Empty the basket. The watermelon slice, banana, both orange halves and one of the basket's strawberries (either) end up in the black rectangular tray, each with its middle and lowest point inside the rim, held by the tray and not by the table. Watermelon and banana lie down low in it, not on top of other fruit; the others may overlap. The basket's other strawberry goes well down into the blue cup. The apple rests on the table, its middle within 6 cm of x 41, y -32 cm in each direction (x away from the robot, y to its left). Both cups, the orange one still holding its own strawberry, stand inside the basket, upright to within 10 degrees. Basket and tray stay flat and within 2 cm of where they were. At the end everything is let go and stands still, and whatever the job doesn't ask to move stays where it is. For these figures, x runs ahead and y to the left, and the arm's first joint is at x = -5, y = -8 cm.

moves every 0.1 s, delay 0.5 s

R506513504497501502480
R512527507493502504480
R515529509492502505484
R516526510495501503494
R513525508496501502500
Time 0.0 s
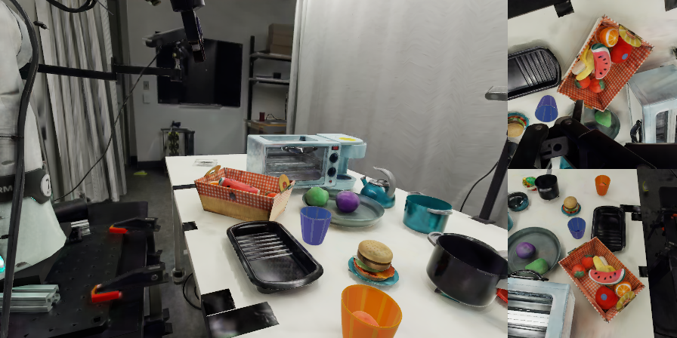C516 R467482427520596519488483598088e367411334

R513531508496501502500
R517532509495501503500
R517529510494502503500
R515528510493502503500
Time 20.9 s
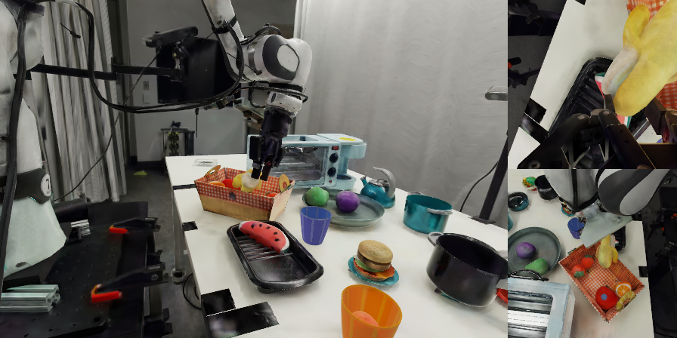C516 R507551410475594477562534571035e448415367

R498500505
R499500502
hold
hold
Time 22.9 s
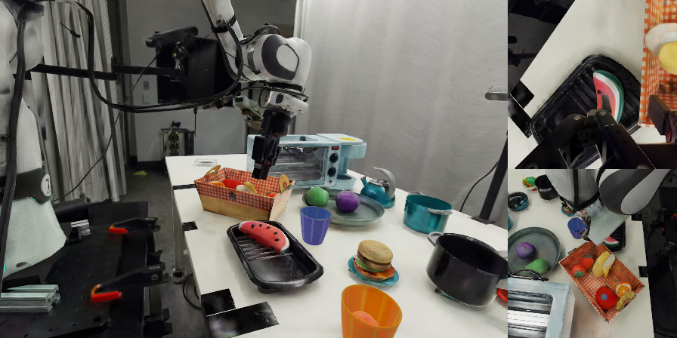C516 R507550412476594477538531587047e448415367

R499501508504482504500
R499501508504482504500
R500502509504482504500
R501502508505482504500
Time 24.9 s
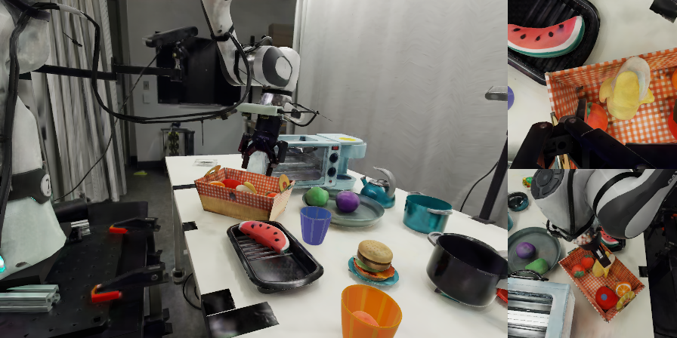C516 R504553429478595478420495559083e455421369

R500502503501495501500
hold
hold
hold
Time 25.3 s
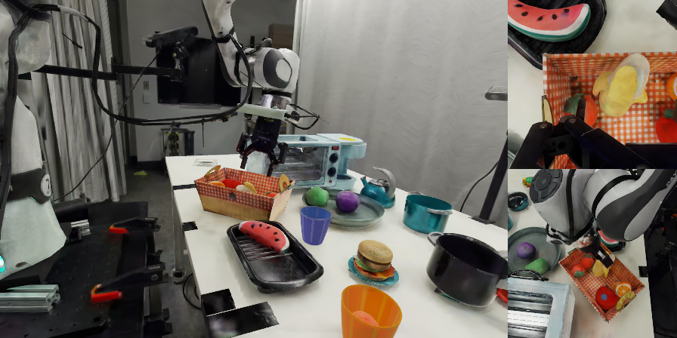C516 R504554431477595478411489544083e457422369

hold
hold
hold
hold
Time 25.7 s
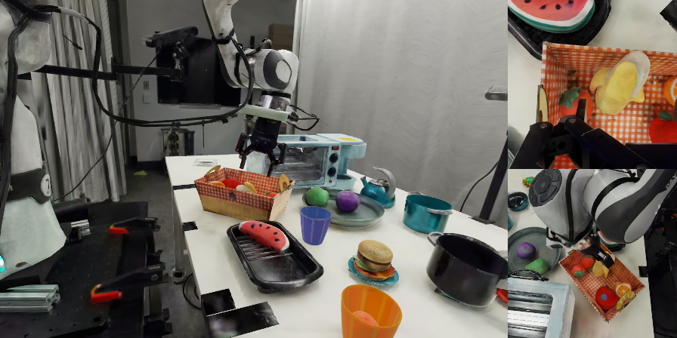C516 R504554432477595478408487538083e457422369

hold
hold
R497514497
R493527494
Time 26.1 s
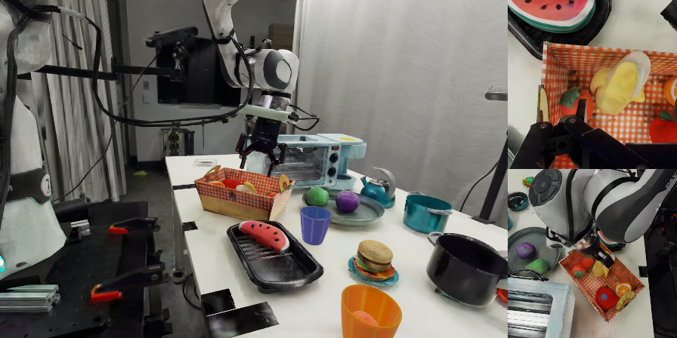C516 R504554432478595478408487538083e458423369

R492533493
R497520496
R499511497
R498511497
R497516496
R498514497
R499508498
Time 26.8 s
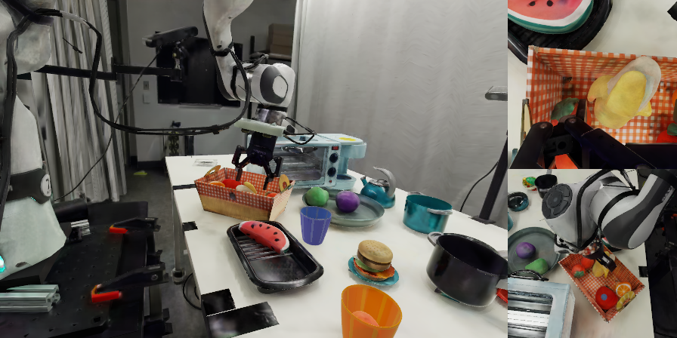C516 R501564430477595479409487538083e461425369

R499505498
R499506498
R500508498
R500508498
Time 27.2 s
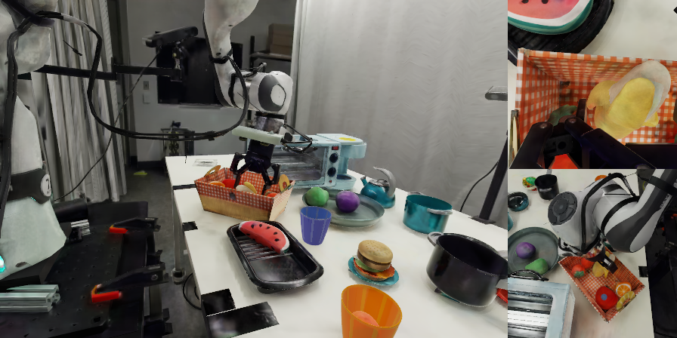C516 R500569428477595479409487538083e462427370

R500506499
R500503499500500500460
R500501499500500500460
R500500499500500500460
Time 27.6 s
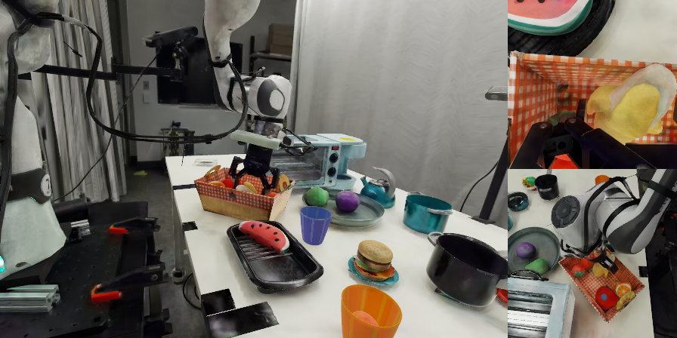C516 R499572428477595479408487538083e463428370

R500500500500500500460
R501500500500500500460
R501500500500500500460
R501489500500500500460
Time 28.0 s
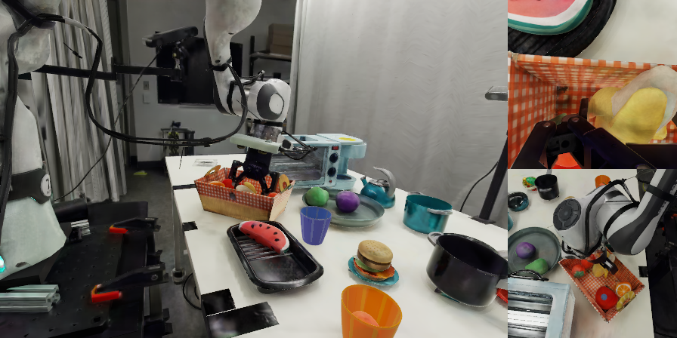C516 R499574427477595479408487538074e464429371

R500478500
R499460499
R497452498
R498449498
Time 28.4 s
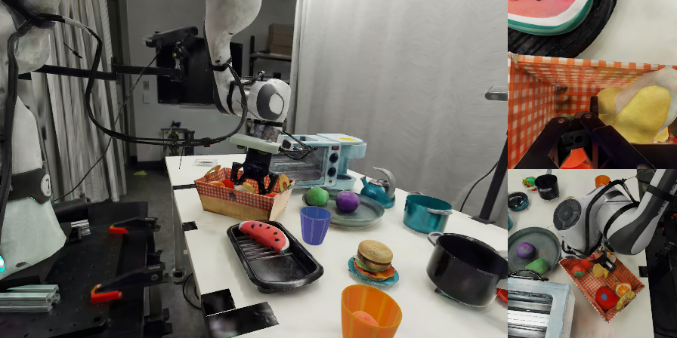C516 R499574427477595479409487538063e463429370

R498451498
R498465499
R498478499
R499493499
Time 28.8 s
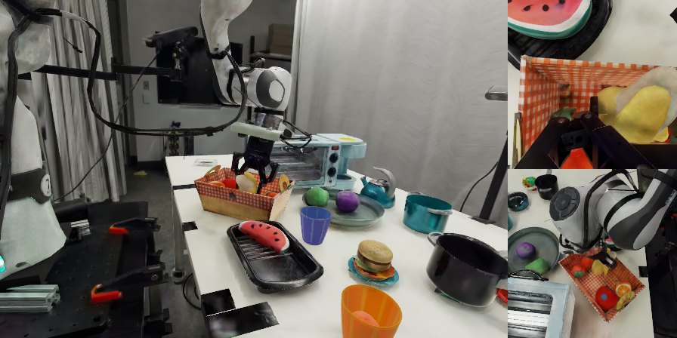C516 R500564428478595479408487538062e459424369

R500498499
hold
hold
hold
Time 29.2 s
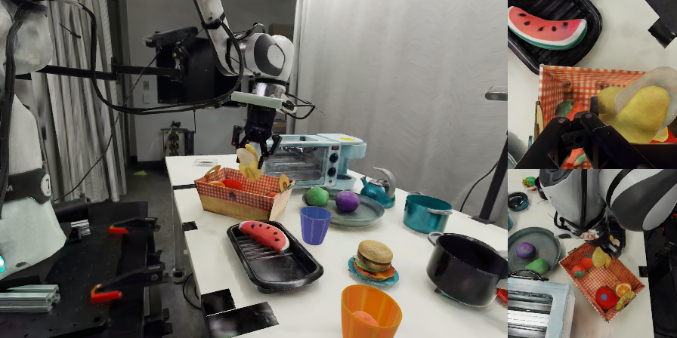C516 R499546427478595479408487538062e450415366

hold
hold
hold
hold
R503501486504498500490
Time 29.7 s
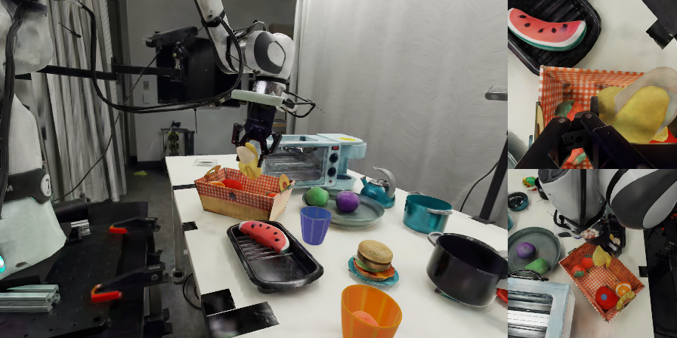C516 R499545427477595479408487538062e449415366

R506502471509495501490
R507502463511494500490
R505503466512494500490
R504503472513493501490
R506504469516492501490
R507505467518491500490
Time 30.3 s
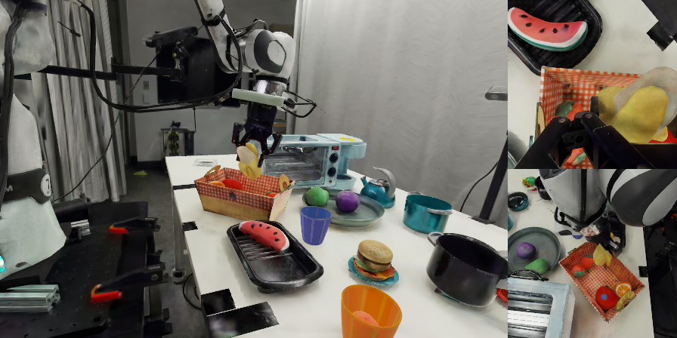C516 R500545424477596481408485535062e448414364

R505507472518491499490
R504508474517491498490
R506511473516491497490
R506514471514492496490
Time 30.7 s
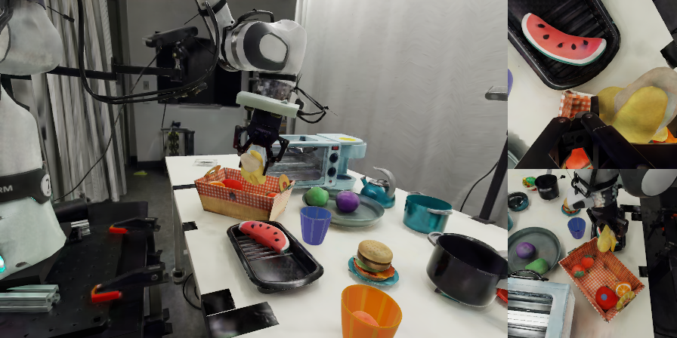C516 R503546410478597497405479523061e441409357

R506518471512493496490
R506520473511494496490
R507520472511494497490
R507519471511494497490
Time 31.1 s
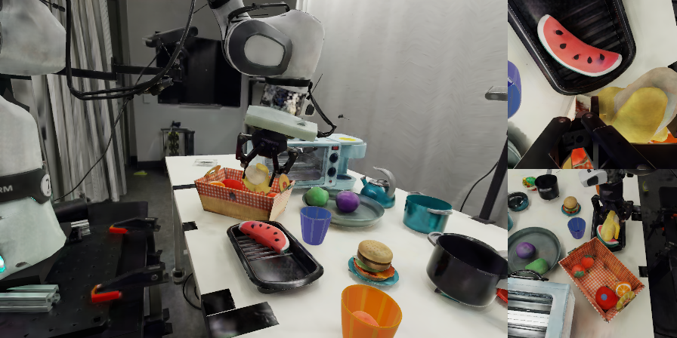C516 R505549397478596518403477504061e438407351

R508519473512493496490
R508520475512493496490
R507521475512493496490
R505513485508496498490
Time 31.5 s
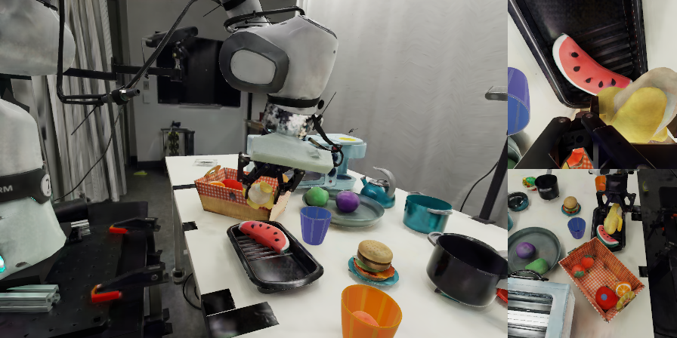C516 R507556385481593532402483490061e442409345

R503514492505498499490
R502516496502497499490
R502521494502498499490
R503519491502499499490
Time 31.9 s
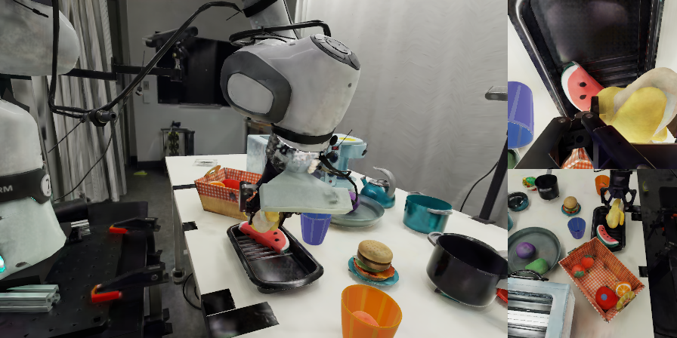C516 R510564373482588545403491478061e449413335

R502513494
R501509497501499500490
R501509499
R501510498
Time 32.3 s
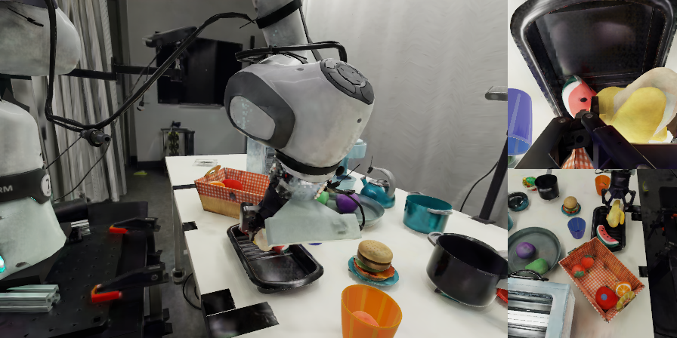C516 R510570370482585550404495474061e454418328

R500509498
R500509499
R501508500
R501506500499499500518
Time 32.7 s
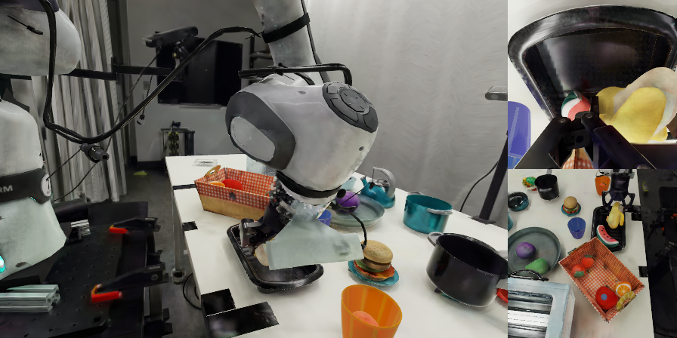C516 R511574368482583552404496473061e457422324

R500504499499499500518
R500502499500500500518
R500502499500500500510
hold
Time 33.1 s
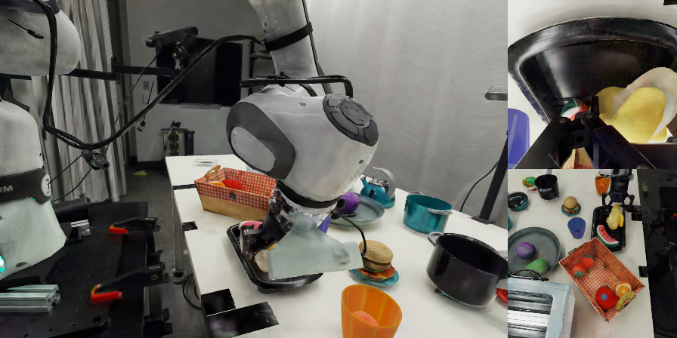C516 R511577368482583553404496473061e459424323

hold
hold
hold
hold
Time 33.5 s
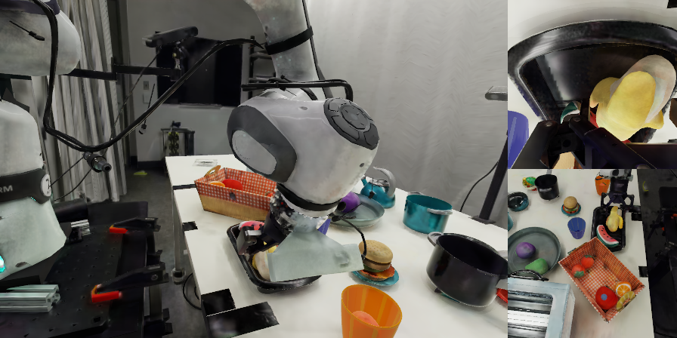C516 R511578367482583552404496472078e460425323

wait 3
R502487494
R505474487
R500470499498505503500
R494478516496511506500
R488491534494512506500
R489493535494512506500
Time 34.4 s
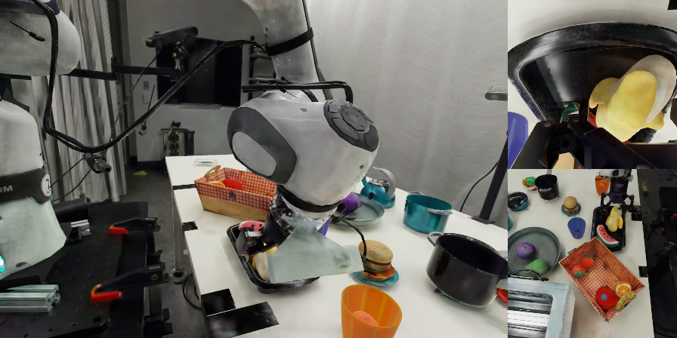C516 R511578367482583552404497472079e460424323

R490491533495512506500
R490491531496512506500
R490491532495512506500
R489490533495512506500
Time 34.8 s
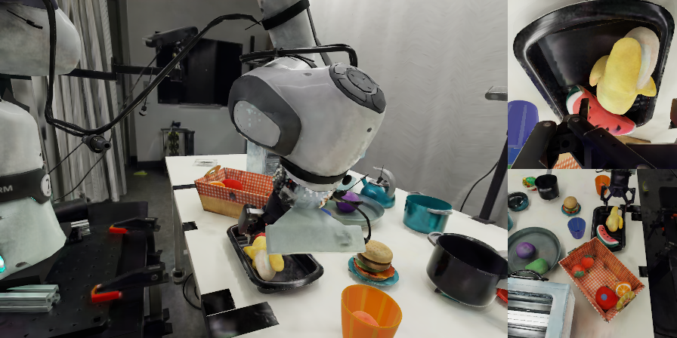C516 R511569369482584551402490482079e454418328

R490489533494512506509
R490489532495512506509
R490488531495513506507
R490488531495513505500
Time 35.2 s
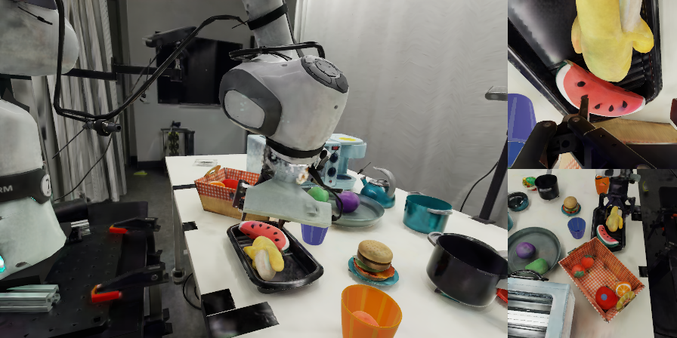C516 R507566383483586548402480500079e452415336

R490487530494513505500
R490487531494514505500
R490488531494514506500
R489490531494514506500
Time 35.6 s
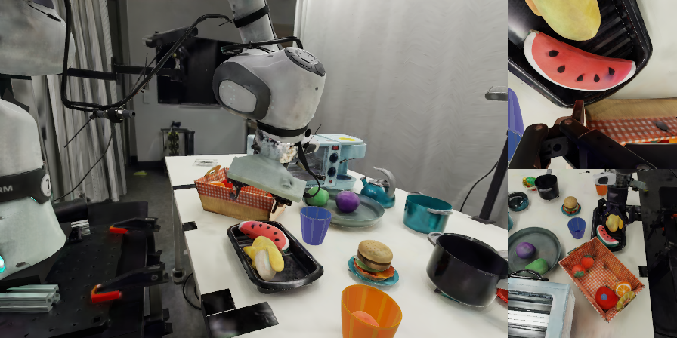C516 R504562397483588544406472519088e448412345

R490492531494513505500
R491494531494513505500
R490499531494514505500
R491502532494514505500
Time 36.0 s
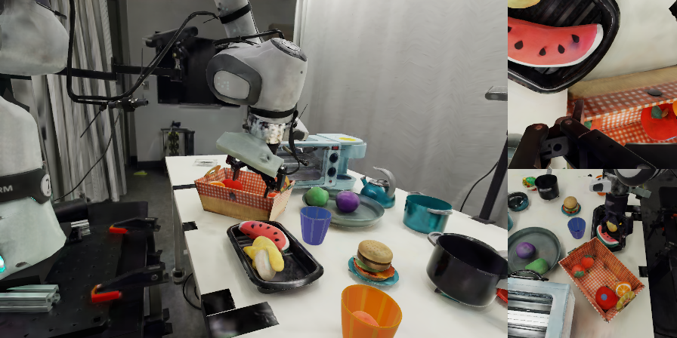C516 R500557411484590541415466540088e444410352

R491507533495513504500
R492508533495513504500
R493509529495512503500
R494508525495510503500
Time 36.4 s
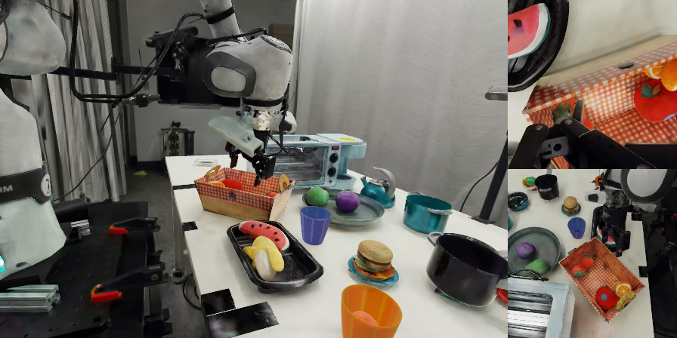C516 R496554424484592537428464559088e442409357

R495506518496508502500
R497505514497507502500
R498505512498506502500
R498505512498505502500
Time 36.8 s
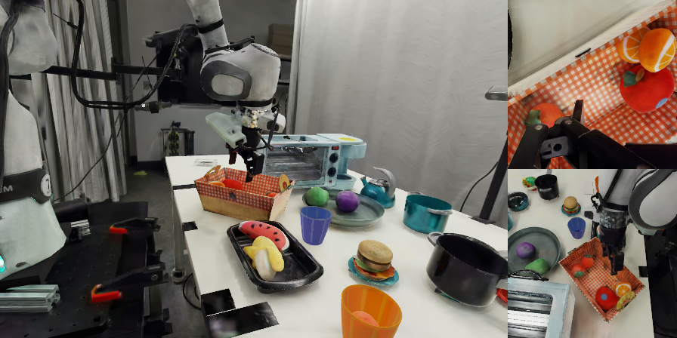C516 R493556438485593533443464574088e444411363

R498504509499504501500
R498502506499503501500
R498502506499503501500
R499501504
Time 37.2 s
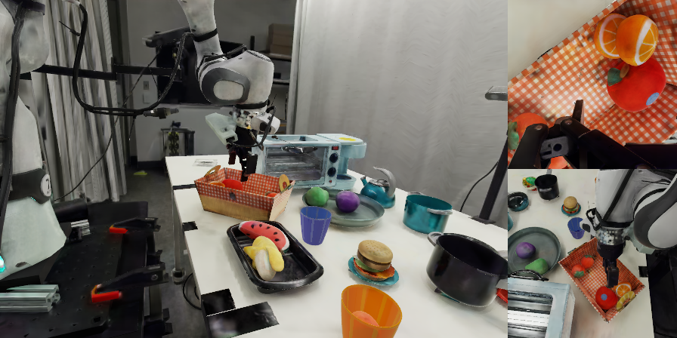C516 R490559446485594530453466582088e446414368

R499502505499501500500
R499501504499502501500
R499502505
R499501503
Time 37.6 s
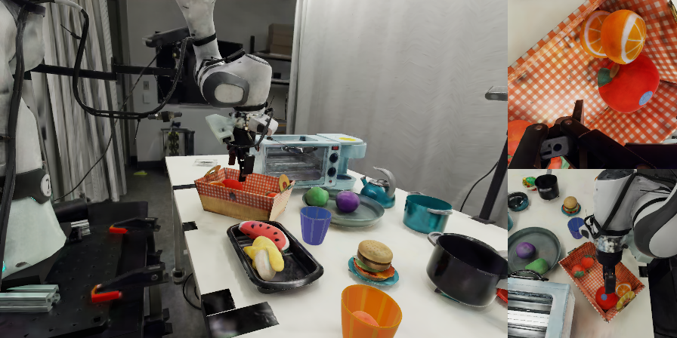C516 R490560450485594530459467585088e447415370

hold
hold
hold
R497514503
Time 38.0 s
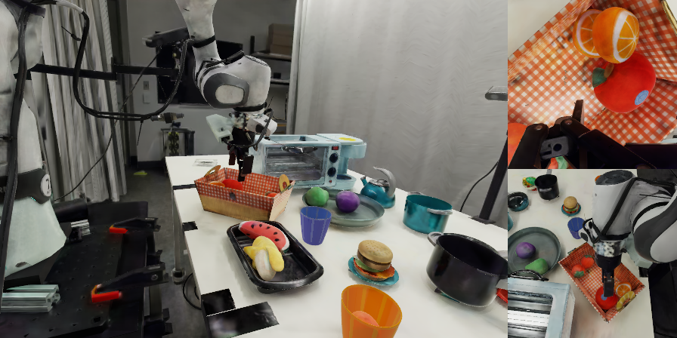C516 R489561452485595529461467586088e448416372

R495526506
R496532509
R499519506
R500510504
R499510504
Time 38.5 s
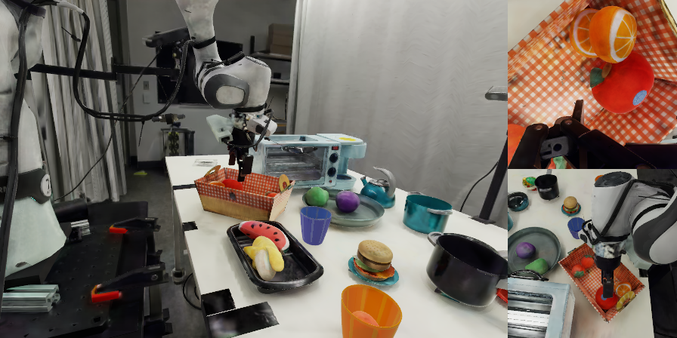C516 R489562452484595529461467586088e449417373

R498514504
R499513504
R500507502
R500505502
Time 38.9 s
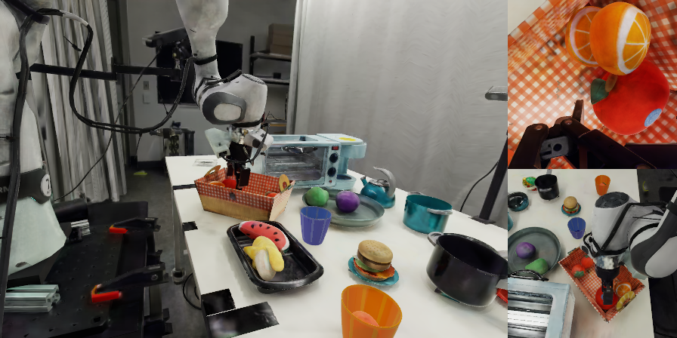C516 R487571455484595529461467586088e454423377

R500506503
R499508503
R499508503
R500505502
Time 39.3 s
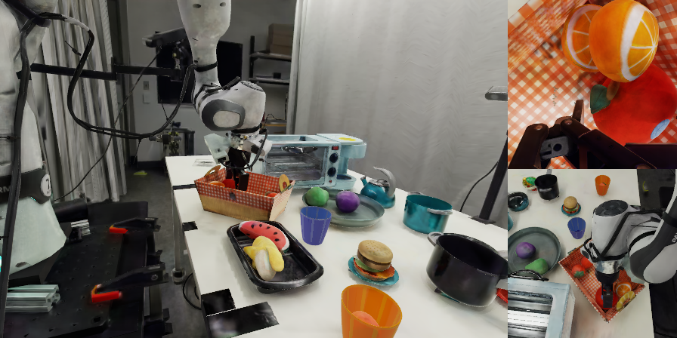C516 R486576456484595529462467586088e456426379

R501502501499501499460
R501500500499501500460
R499500500500500500460
R500499499500500500460
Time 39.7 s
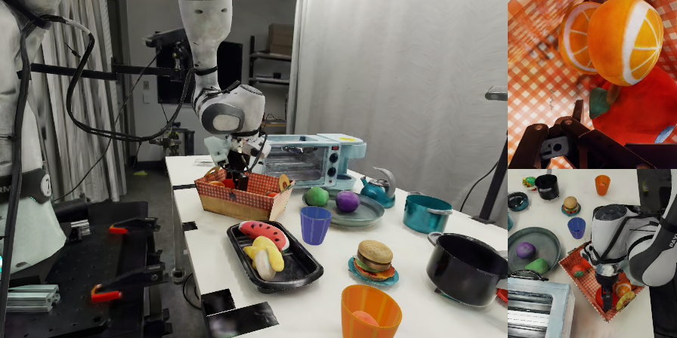C516 R486578457484595529461467586088e457428380

R500500499500500500460
R499500500500500500460
R499500500500500500460
hold
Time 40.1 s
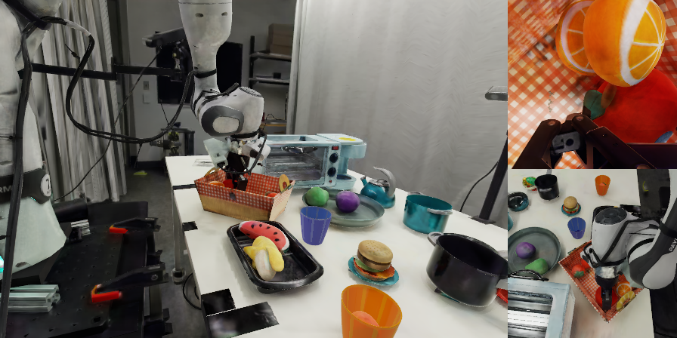C516 R486580457485595528462468587072e458429381

hold
hold
R506490497
R512481495
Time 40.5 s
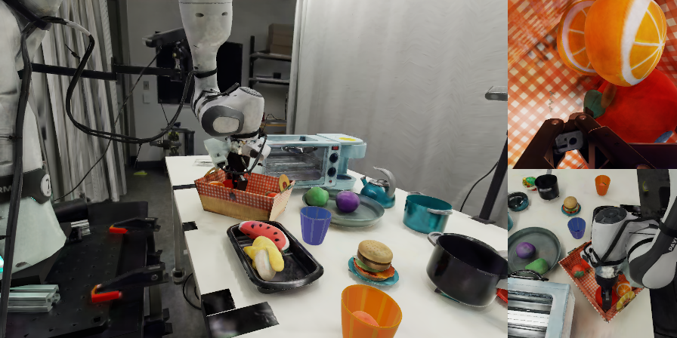C516 R486580457485595528462468587070e457428381

R521466489
R525460487
R528456485
R528456486
R525462488
R522466489
R512483494
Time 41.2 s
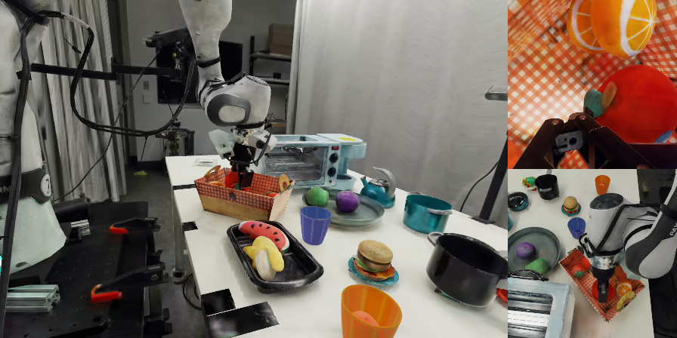C516 R492570455485595528462468587070e454423377

R504495497
R499504500
R501503500
hold
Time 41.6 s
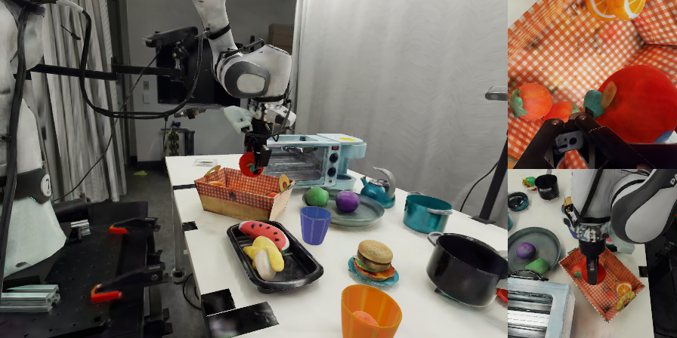C516 R503553449485595528462468587070e448416370

hold
hold
hold
hold
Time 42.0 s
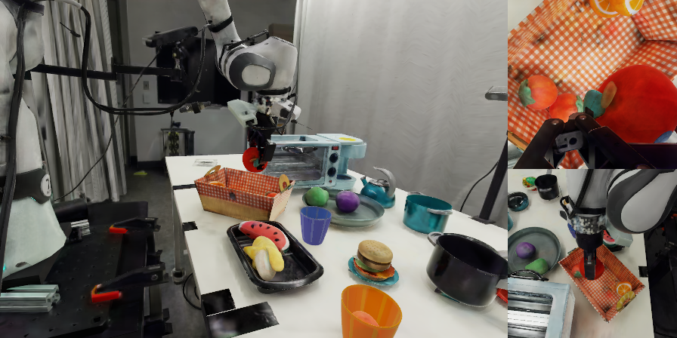C516 R504550448485595528462468587070e447414368

hold
R502500485500502500490
R505500471500503500490
R506499463500504500490
R505498466500504500490
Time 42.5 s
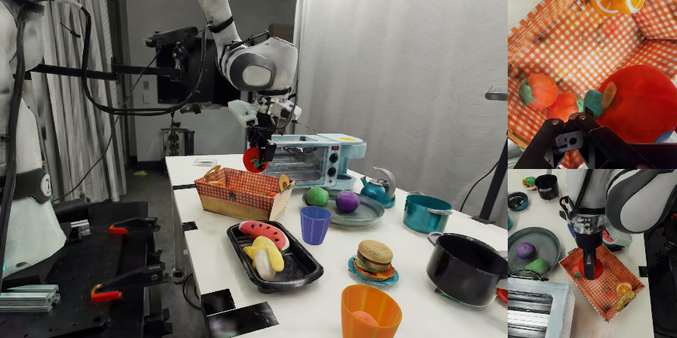C516 R505550448485595528462468587070e447414368

R503499469500503500490
R504500465500503499490
R505499464501504499490
R505500465501504500490
R505500466500504500490
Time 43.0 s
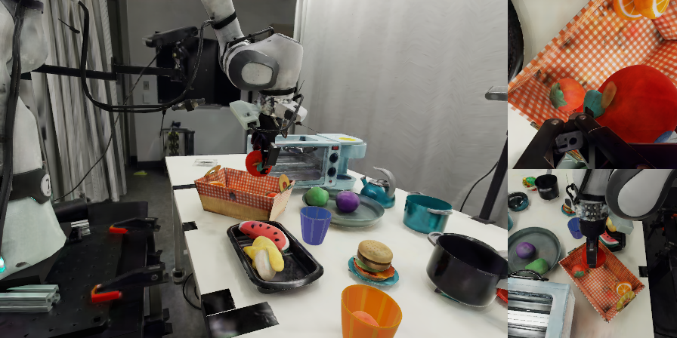C516 R507550437486595528466469589070e445412365

R505501466500504500490
R504501466500503500490
R504502466500503500490
R505503465500504500490
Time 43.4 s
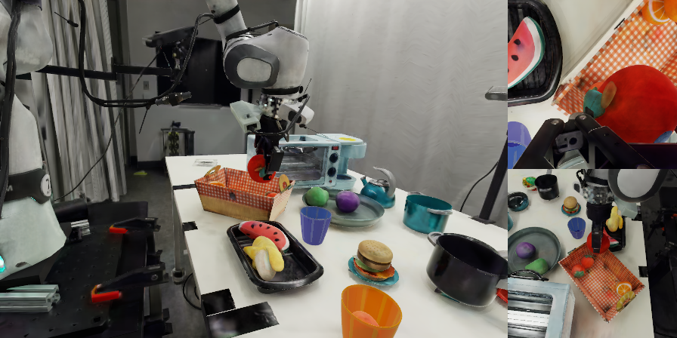C516 R509550423488595529471469590070e442410361

R504504466501504500490
R504504466501504499490
R505504466500504499490
R505505466500504500490
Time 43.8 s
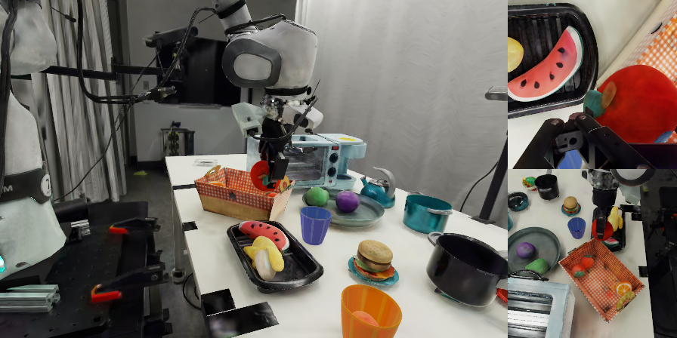C516 R512551409489595529476469592070e440408357

R504505467500503500490
R505506466501503500490
R505506467501504500490
R506506468500504500490
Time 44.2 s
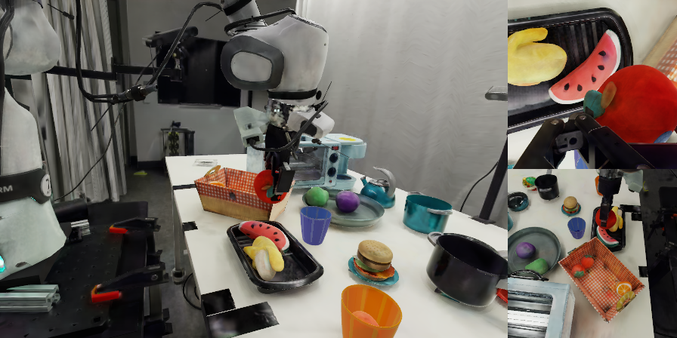C516 R514553394491595530482469593070e440408354

R506507467500503500490
R505508467500503500490
R505509467501504500490
R506510468501504500490
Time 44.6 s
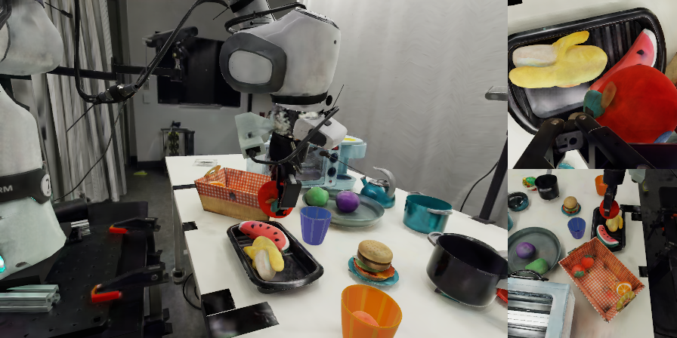C516 R516555380493595531487469594070e441408350

R507510469501504500490
R506511468500504500490
R506512468500503499490
R506513469500503499490
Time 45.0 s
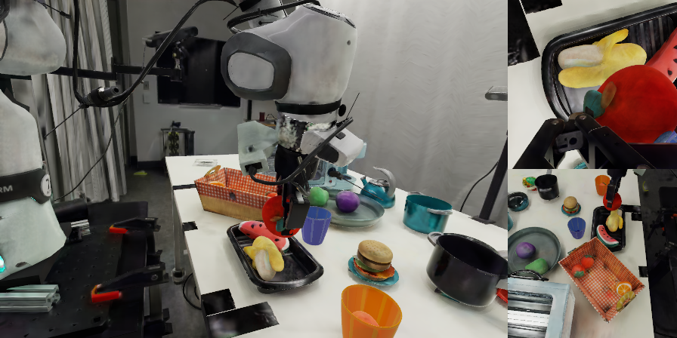C516 R518559366495595531492469595070e444409346

R506515470501504500490
R505519473501504500490
R505520479
R504519485500502500490
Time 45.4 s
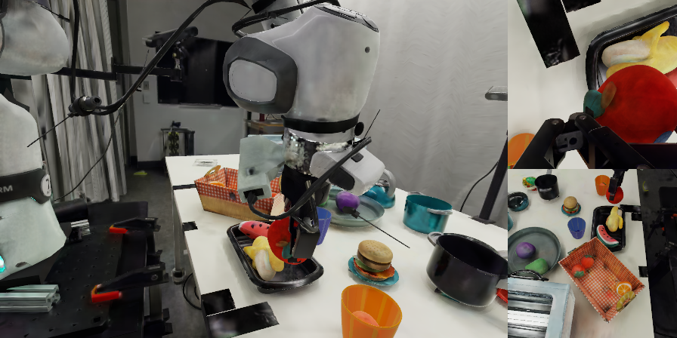C516 R520563352496595531498469595070e448412342

R504514488
R502508492
R501508496
R501509500
